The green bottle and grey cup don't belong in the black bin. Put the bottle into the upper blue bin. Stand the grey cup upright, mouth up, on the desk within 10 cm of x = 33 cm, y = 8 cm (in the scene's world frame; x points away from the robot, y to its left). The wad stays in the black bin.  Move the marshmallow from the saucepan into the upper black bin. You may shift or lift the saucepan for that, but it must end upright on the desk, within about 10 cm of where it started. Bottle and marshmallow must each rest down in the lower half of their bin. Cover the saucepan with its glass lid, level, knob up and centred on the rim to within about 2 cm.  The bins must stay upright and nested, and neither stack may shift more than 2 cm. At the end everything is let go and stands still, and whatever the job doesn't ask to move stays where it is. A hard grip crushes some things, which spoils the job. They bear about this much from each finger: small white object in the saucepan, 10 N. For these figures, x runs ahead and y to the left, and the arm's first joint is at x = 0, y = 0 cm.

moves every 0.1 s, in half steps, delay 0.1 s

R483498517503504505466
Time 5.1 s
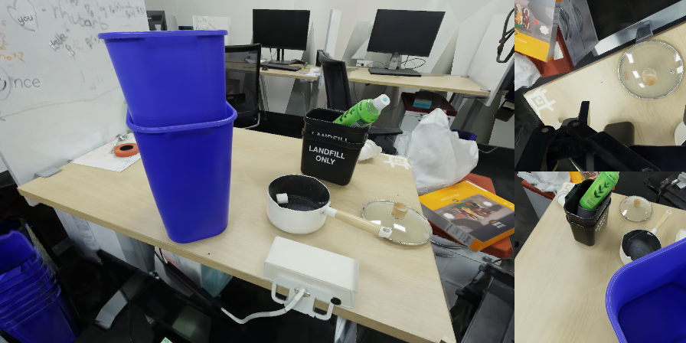C531 R616535361507597523425520437089e662452239

R468494535506508508466
R431488573511516519469
R400482605514522527480
R375478632514526534489
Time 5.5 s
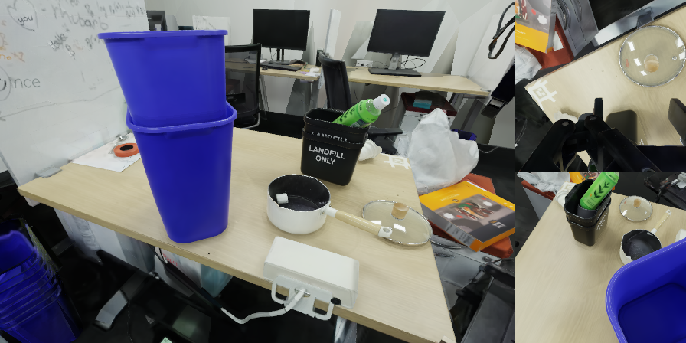C531 R610534368501596529421518442056e660449244

R364478647513528535500
R365482649513528535500
R370484645511528534500
R395490618508524526500
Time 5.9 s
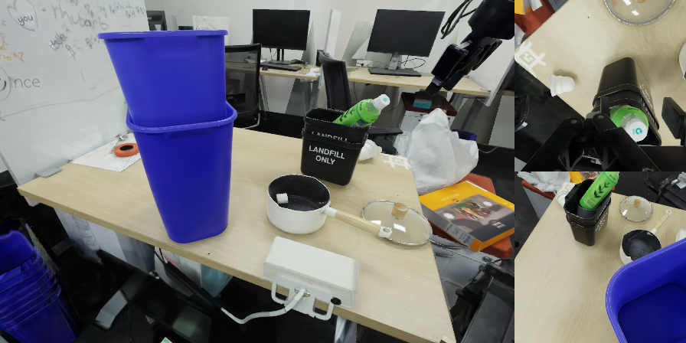C531 R591530387487591539412507454055e652442259

R418490592505518521500
R449492560502512513500
R471490535500508507500
R484490519501506504500
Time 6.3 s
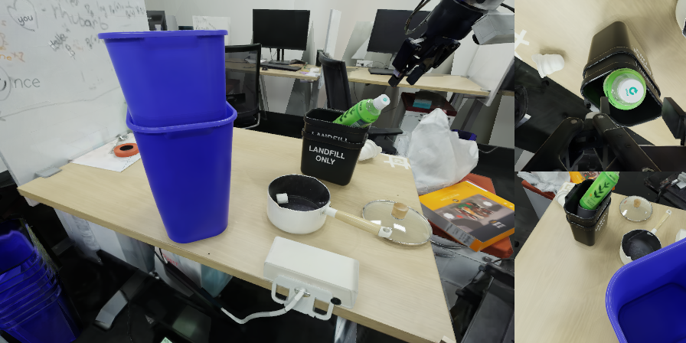C531 R582530398483589541409501460055e646439270

R488488511
R490490507
R493490507
R495494506
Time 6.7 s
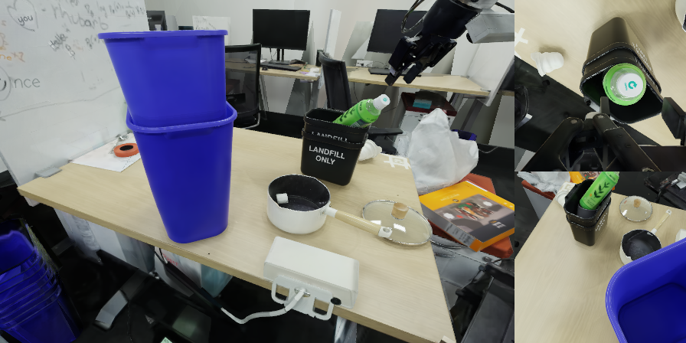C531 R581529398483589542408501461055e645439271

R496496505
hold
hold
hold
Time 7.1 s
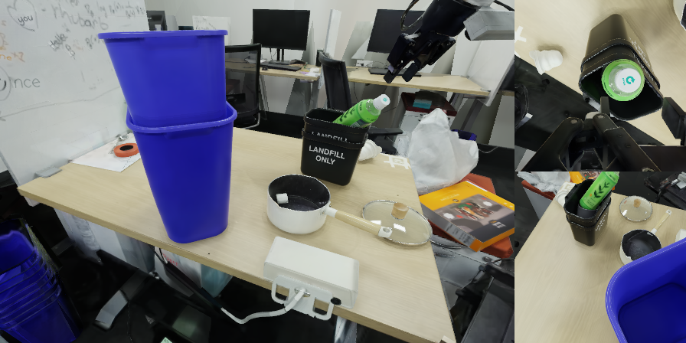C531 R581529399482589542408500461055e645439271

hold
hold
hold
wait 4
R498522504
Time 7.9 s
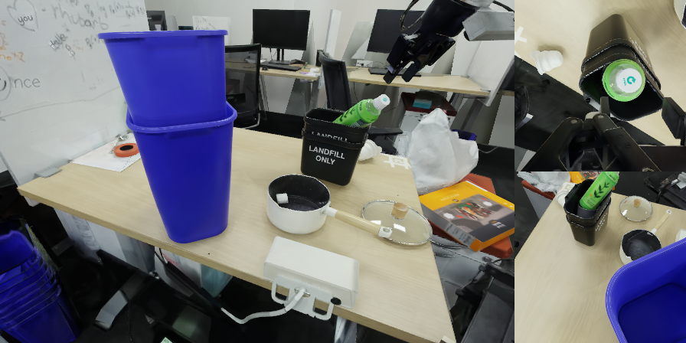C531 R581529399483589542408500462055e644439273

R495544511
R493568517500498500500
R493584522
R493582522
R495570521
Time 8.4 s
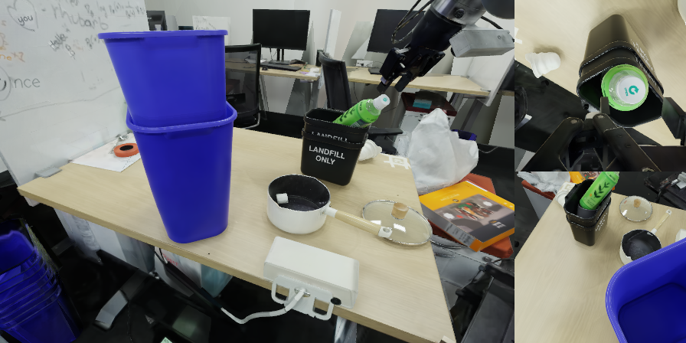C531 R579538402482589542408500462055e640439278

R498544514
R501522509
R502506503
R504498502
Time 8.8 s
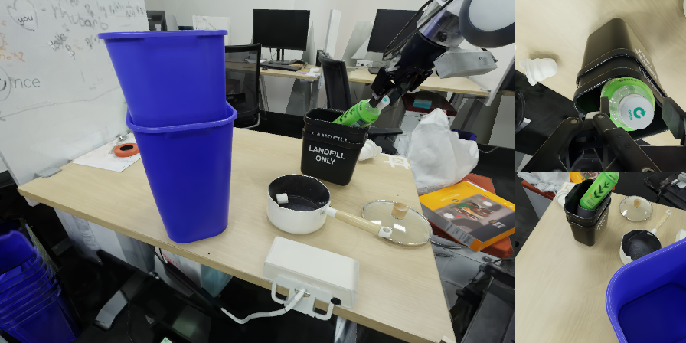C531 R578544404483589542408500462055e637439283

R506496501500496500460
R506498501500496500460
R504498499500496500460
R500498497502496499460
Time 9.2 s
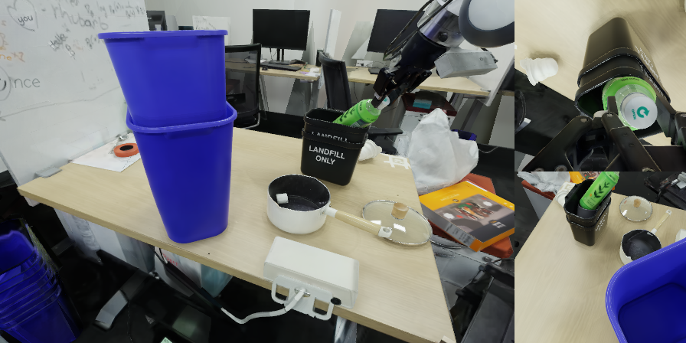C531 R579544404482589542408500462032e637439283

R497498495500498500468
R497498495500498500470
R497498495500498500471
R498498497500498500471
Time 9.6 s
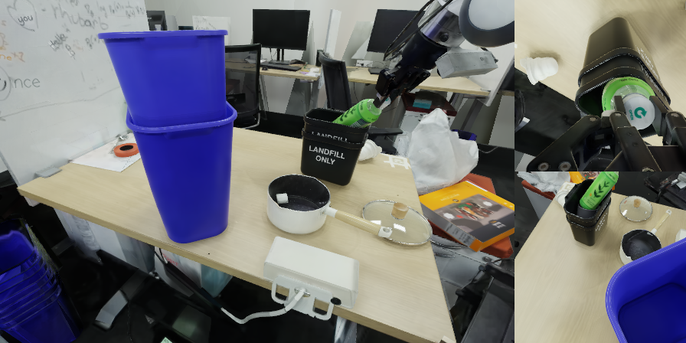C531 R579544404482589542408500461030e637439283

R498498497
R498498497
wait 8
R506482488
R511464478
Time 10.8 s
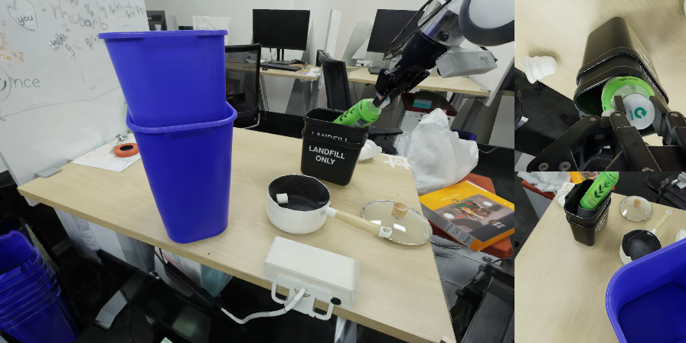C531 R579544404482589542408500460030e638439282

R514428468
R517396461
R509360464498502501490
R502334474498506501490
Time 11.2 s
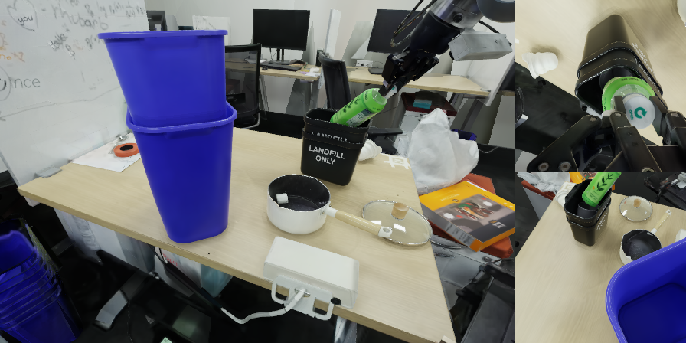C531 R580532400481589542408499460030e643439275

R476322480493514507490
R451324483489522515490
R420336483482534523490
R399348485478542528490
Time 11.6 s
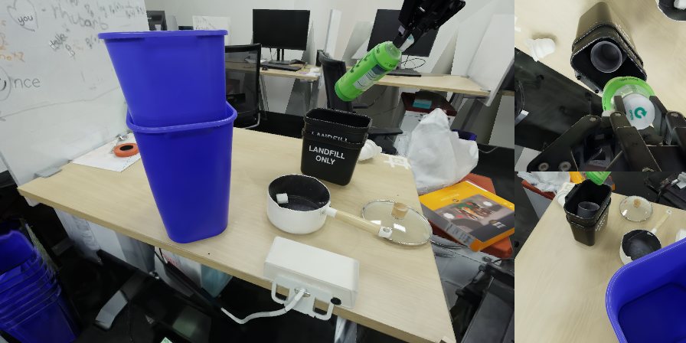C531 R574503395476588541407491465030e648440266

R387356489473548531490
R382360492471550532490
R373370497468554535490
R364378501465556534490
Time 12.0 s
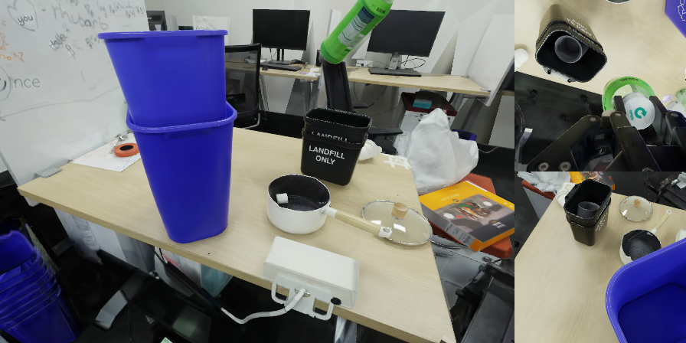C531 R557480389467587536406470487030e645440267

R348392499461560535490
R338404499458562537490
R325422498452566539490
R320436497446568541490
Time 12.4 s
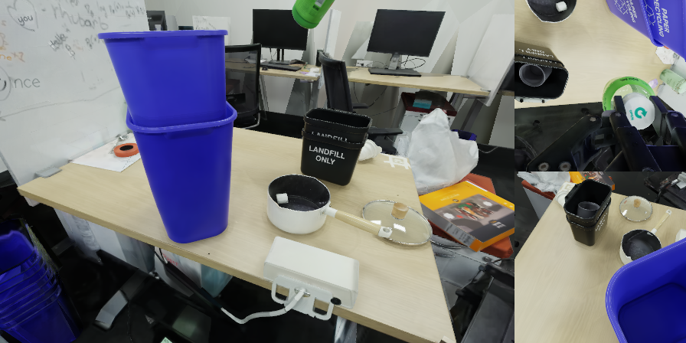C531 R535462382458585531415451518030e638439274

R312454497441572541490
R307468497438574544490
R304484496436574545490
R300494494435574546490
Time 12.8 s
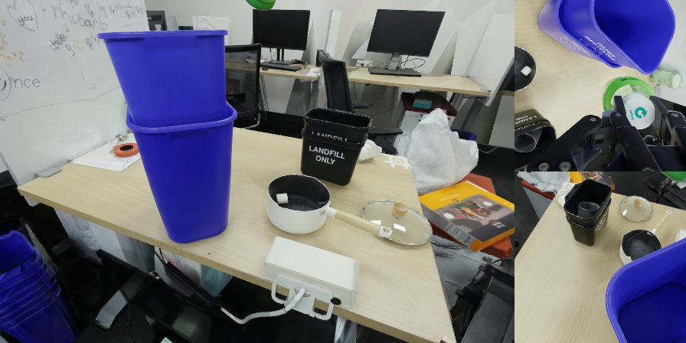C531 R508454375447582523439445556030e628440284

R306498499436572545490
R313502502439568543490
R349504511451556535490
R382504520462544526490
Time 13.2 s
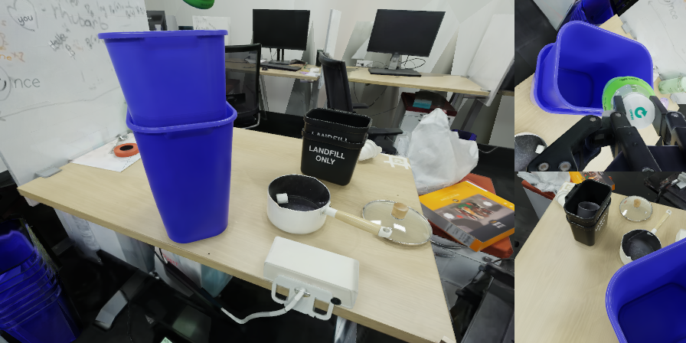C531 R482453369437575518470455584030e618443292

R427504529475532517490
R459504536485522510490
R478506538491516504490
R486508536494514502490
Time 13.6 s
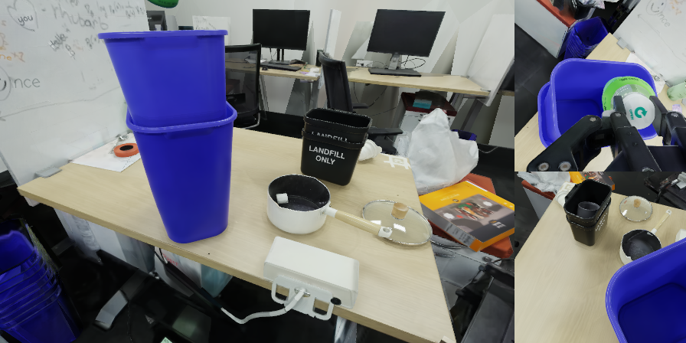C531 R475453368433572517480461590030e613445295

R487510534494512502490
R489514532496512501490
R490514531497510500490
R493510525497508500490
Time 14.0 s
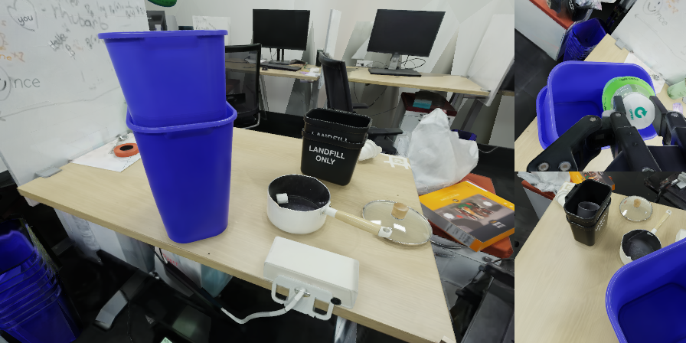C531 R474453371434573518483463591030e612446297

R496504515
R499498506
R502496499
R504496495
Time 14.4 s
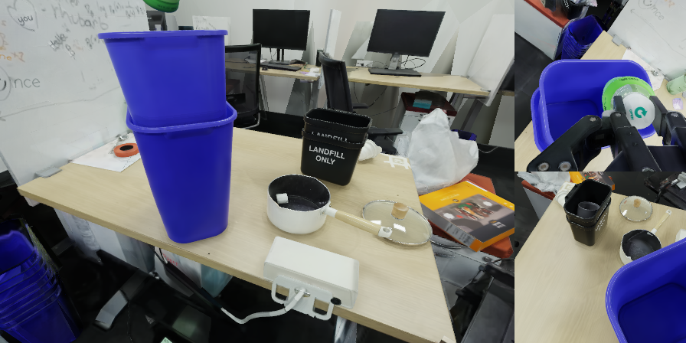C531 R473454373434573519486463592030e610447298

R504498495
R504502495
R505502497
R506502498
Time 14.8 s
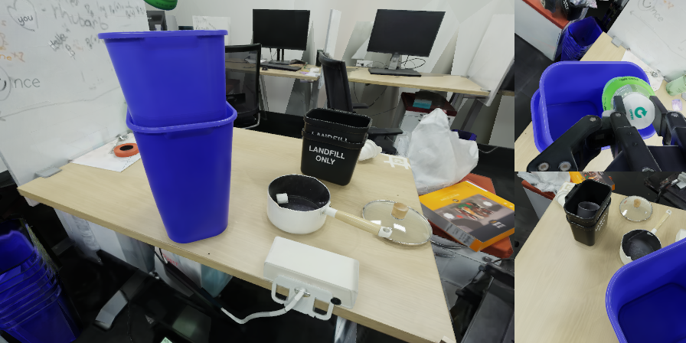C531 R473454373434572519486463592030e610447298

R506502498
R506502498
R505502497
R505502497
R500524500499500496490
R497546502497500492490
R486588508494500487490
R475620510490500482490
R464644515488500479490
R456654514486500476490
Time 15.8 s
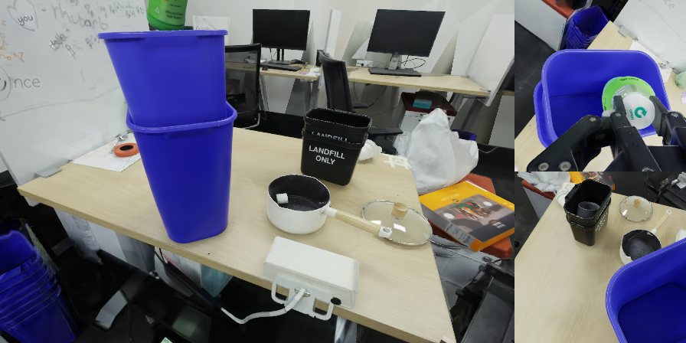C531 R471468374439578516483467593030e608449300

R449656514486500476490
R445650512484500474490
R443642516486500476490
R442638519487500475490
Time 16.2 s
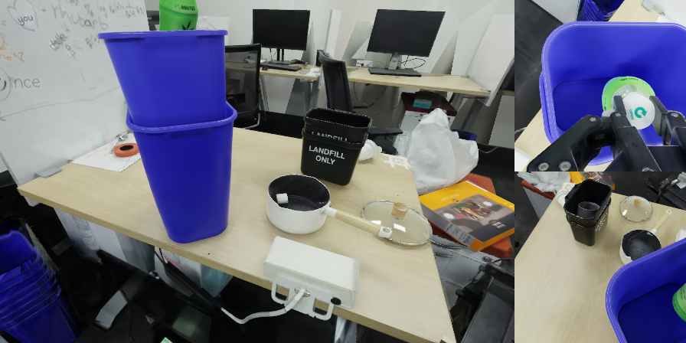C531 R466492375450586510480477595030e600455306

R447636522487500478490
R453634523488500479490
R460632526488500484490
R467632526487498485490
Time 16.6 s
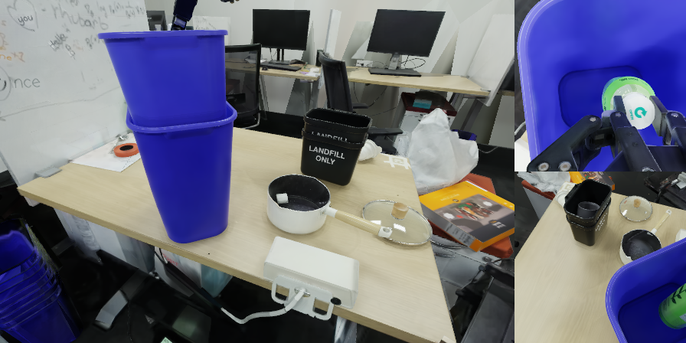C531 R462513378460592504478486596030e591465313

R468614520490498490490
R468598513494498492490
R467572506497498495490
R468552500
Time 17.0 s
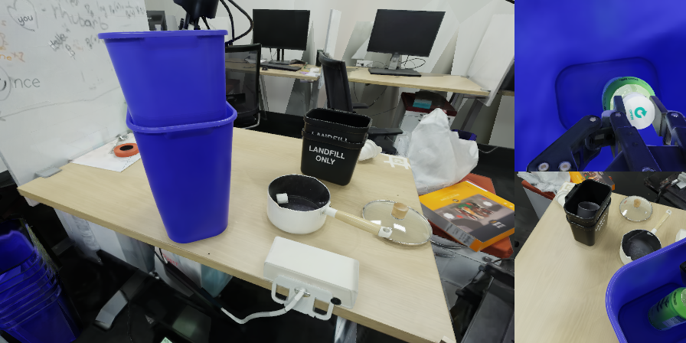C531 R460530381465594499478492597030e585474317

R473530500
R477514499
R483506500503498500519
R486504500502498499519
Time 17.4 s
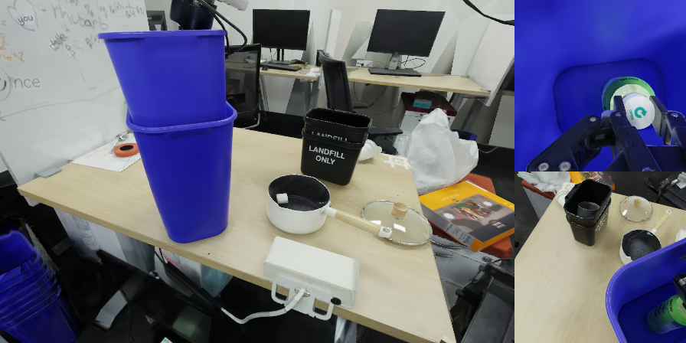C531 R458533381465594499478493597030e583477318

R487504499502498499519
R487506499502498499512
R489508495
R492508496
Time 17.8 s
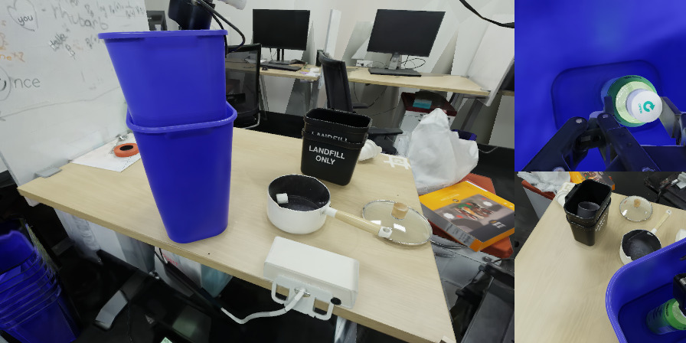C531 R457533381465594500477492597049e582478318

R496504498
hold
hold
R503496500
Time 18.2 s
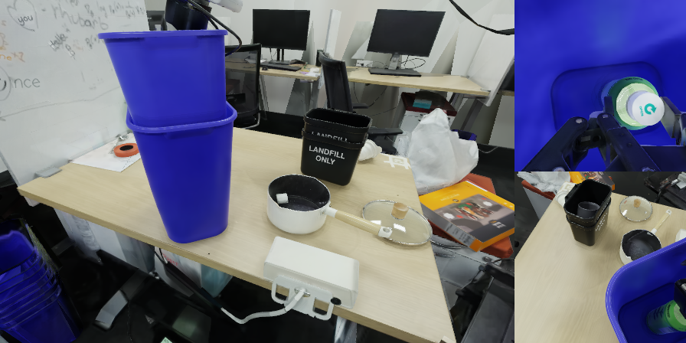C531 R456534381465594500477492597049e581480318

hold
hold
hold
hold
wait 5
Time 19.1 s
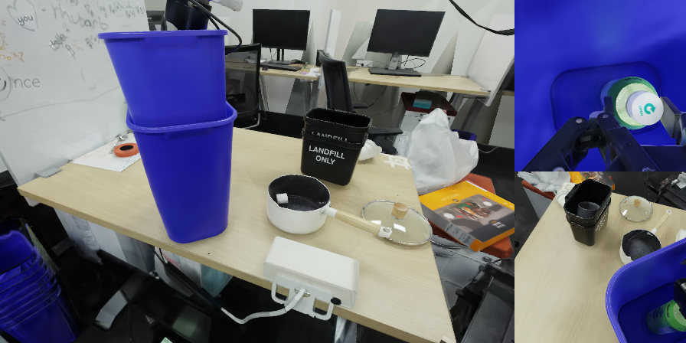C531 R456533381465594500477492597049e581480318

hold
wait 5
R510478498
R518452497
R530404486502500496500
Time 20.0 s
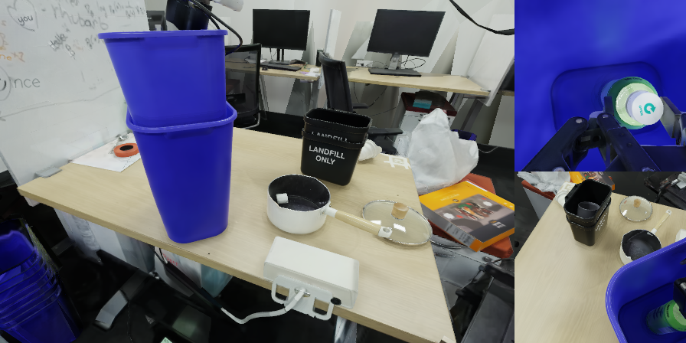C531 R457532381465594499477492597049e582478317

R537366476505502494500
R555342464506504498500
R570336461506506501500
R605360482506502505500
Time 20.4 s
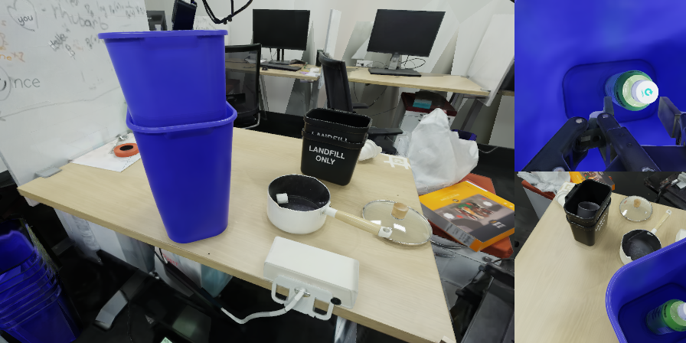C531 R462511377465594501475490596049e587470314

R639388507507496507500
R665428550512484506494
R678456583518474505494
R677482603522468504495
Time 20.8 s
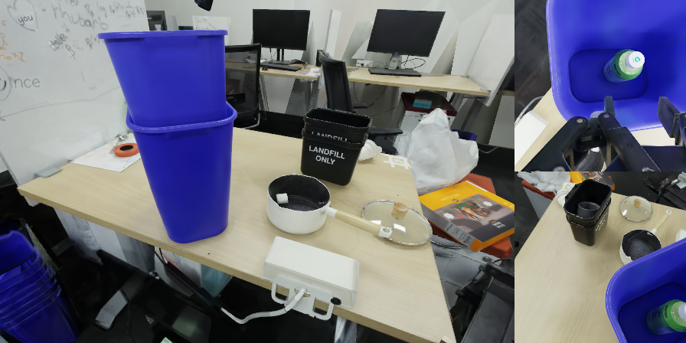C531 R483494381462592502468485594042e601456309

R671498607527464503500
R664516607528462505500
R660528603531460505500
R656550596531460505500
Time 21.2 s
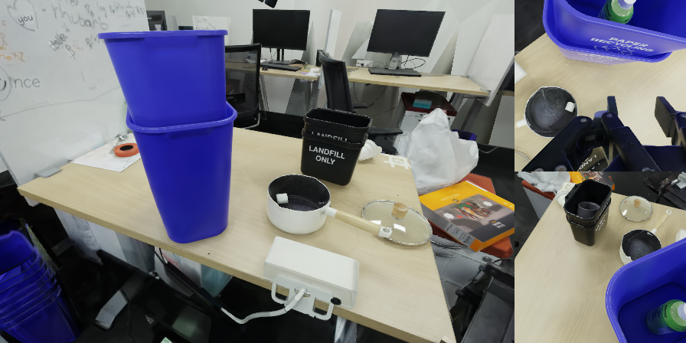C531 R509494399460592504450475583042e614448306

R653568593531462503500
R646590583531464503500
R639606576531464503500
R629624566530466501500
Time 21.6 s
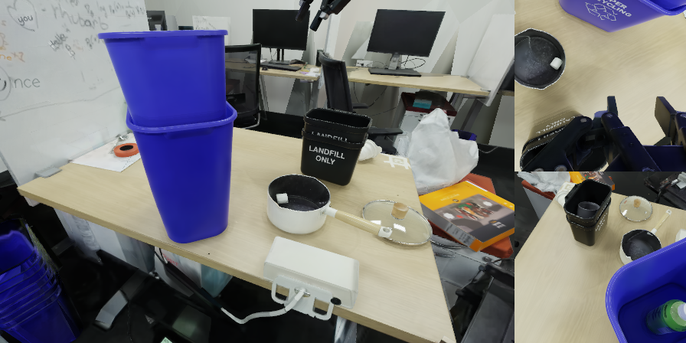C531 R532507413458590508435464567042e622445305

R622634559530468501500
R615638556532468500500
R614640554530468498500
R606640557529470499500
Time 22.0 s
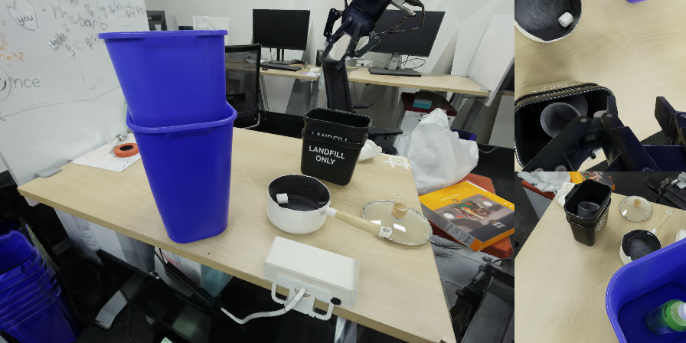C531 R551529421455589511425456550042e625445306

R600644562529472499500
R565646564526476499500
R533650565520482498500
R499622557515488497500
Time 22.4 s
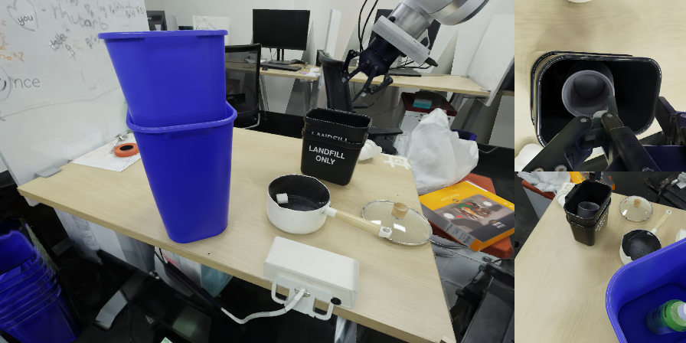C531 R565551426453587514420452535042e626448312

R477596551510494498500
R471552542509496499500
R474516540508498501500
R482496540508500501500
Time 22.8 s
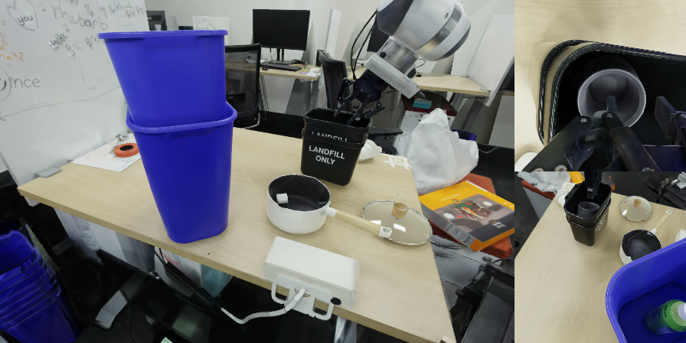C531 R564564428454588514418452532042e624452319

R486490536508500501500
R488492535508500501500
R489494532507500500500
R490498527
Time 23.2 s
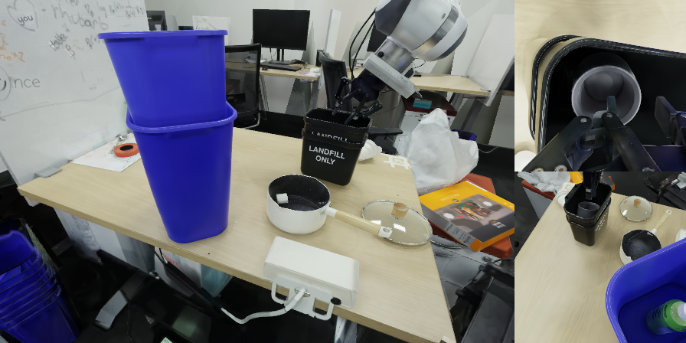C531 R563563430454587515418451531042e623453320

R492502520
R496504512
R499504506
hold
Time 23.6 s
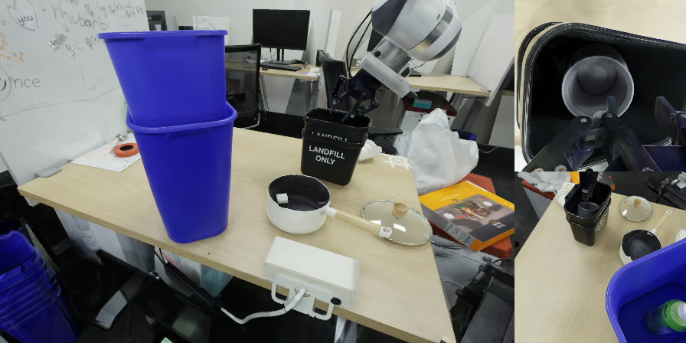C531 R562563433453587517419450530042e623454321

hold
R502498496
R502498496
R502498496
R502498496
R502498496
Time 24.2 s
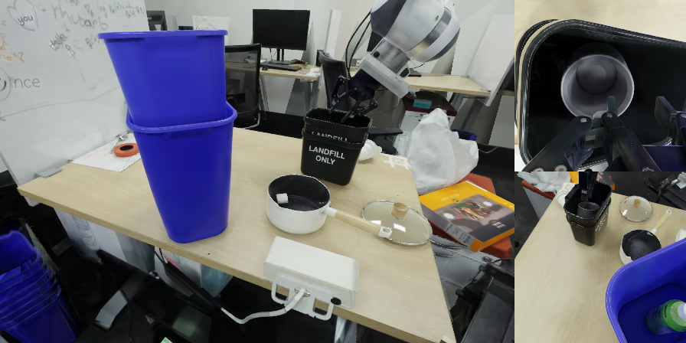C531 R562563433453587517418451530042e623454322

R502498496
R502498496
R493512497
R484526502498502497500
R475542506
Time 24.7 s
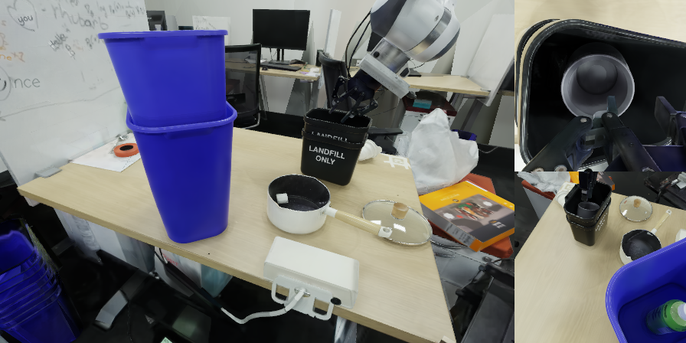C531 R562564433454587517418451529042e622454322

R468558510498504494500
R467560516497506495500
R469558519498506497500
R476552522497506500500
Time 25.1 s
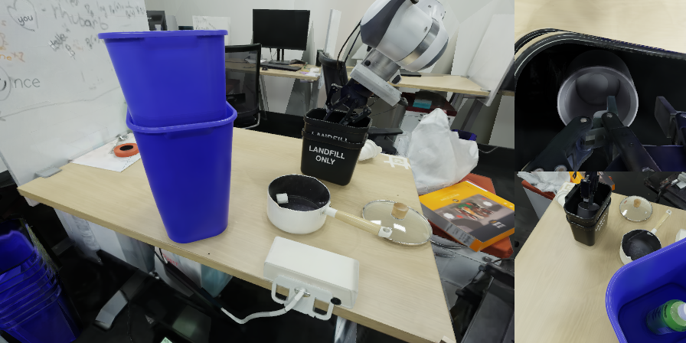C531 R557571432456588516417453529042e620457325

R481544521
R487530519
R490518517
R490510514
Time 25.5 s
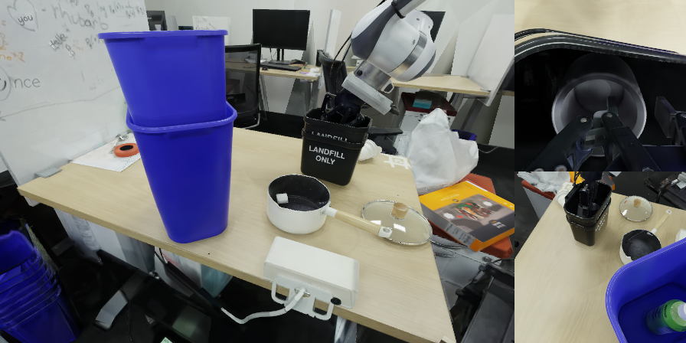C531 R556575434457589516416454529042e618460328

R492506510
R494506509
R495506506
R496506505500502500460
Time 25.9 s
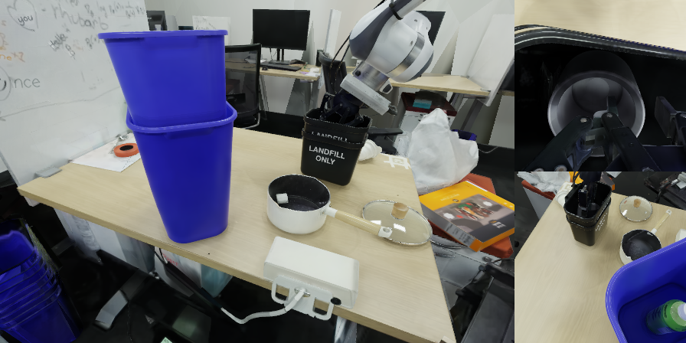C531 R555576435456589516417454531042e618460328

R497504502500502500460
R498502501500500500461
R500500500500500500471
R502498499500500500480
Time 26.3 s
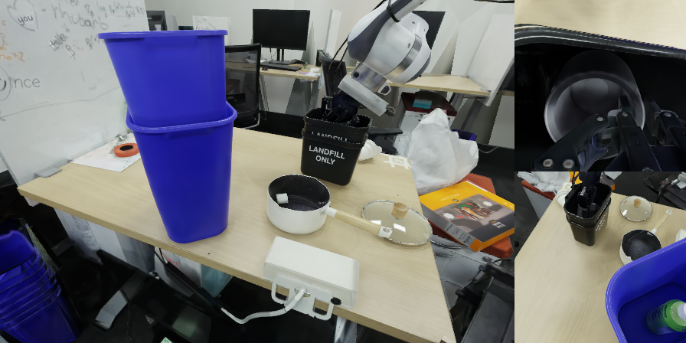C531 R555576435457589516417453531010e617461329

R502498499500500500490
R503500498500500500491
R503500498500500500491
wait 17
R499480498
R497460500
R496420501
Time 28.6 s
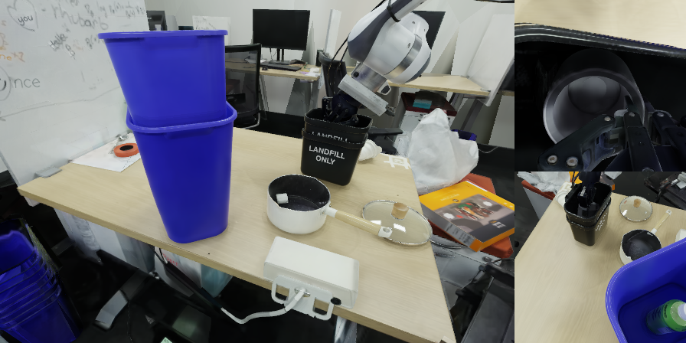C531 R555576435457588517417453532009e618460328

R494380499
R494344495
R494322492494498499491
R495314489494498499491
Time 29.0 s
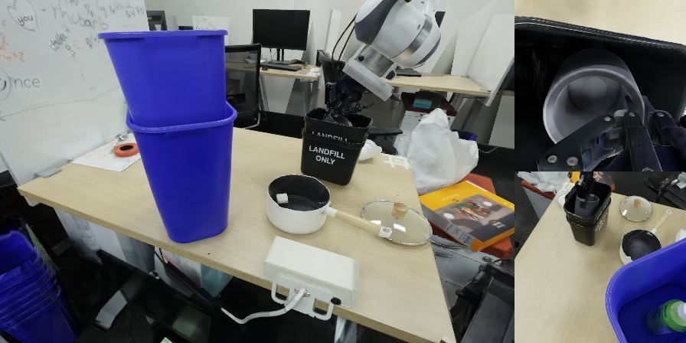C531 R555560436456588518418452531009e620456323

R496314488493500497491
R501334456493500493491
R506354422491502487491
R512402374489504481491
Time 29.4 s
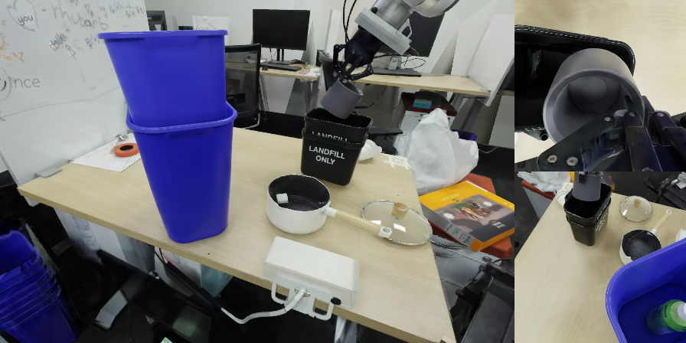C531 R556536432456589515417454532009e624448312

R519444335488506476491
R528478307489506474491
R535494292488508472491
R540498289488508472491
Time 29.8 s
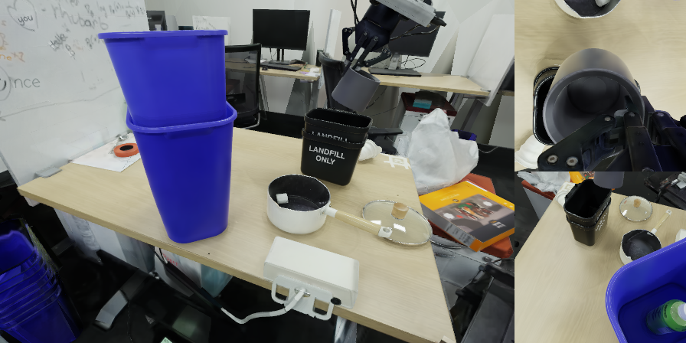C531 R558531409467594511413465536009e629442296

R541494290490508472491
R541492295492508471491
R543490296493508473491
R542498302493508473491
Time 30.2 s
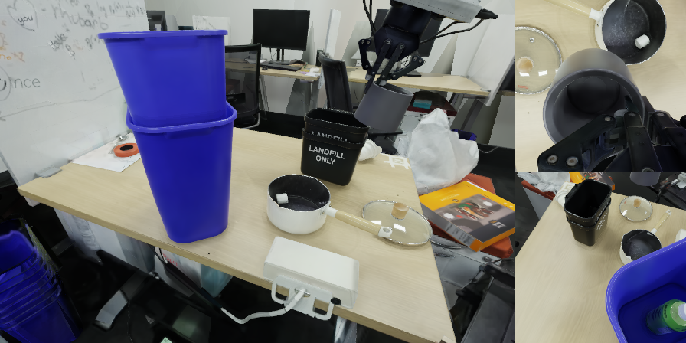C531 R562534379479598505411479540009e636439277

R540504306496510473491
R536530318497508475491
R531550329499508478491
R525584351502506482491
